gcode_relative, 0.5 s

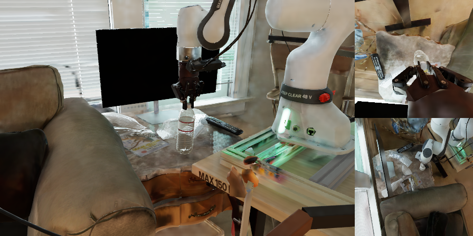R 393 58 437, -1 1 -100, 16 99 1, 27. Camera -329 780 781, 68 -63 -36, -68 -73 0

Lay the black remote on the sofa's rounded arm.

G91 G1 X0.0 Y0.0 Z0.1 A-0.1 B-0.1 C-0.2 S70.7
